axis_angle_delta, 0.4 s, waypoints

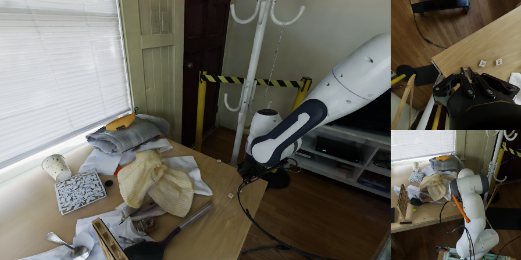R 525 134 24, 3 -1 -100, 5 100 -1, 18. Camera 146 672 642, 72 -47 -52, -52 -85 5

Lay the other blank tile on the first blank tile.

position: -0.2 -0.1 0.1; rotation: 0.38 0.92 -0.07 0.2; gripper: 0.0
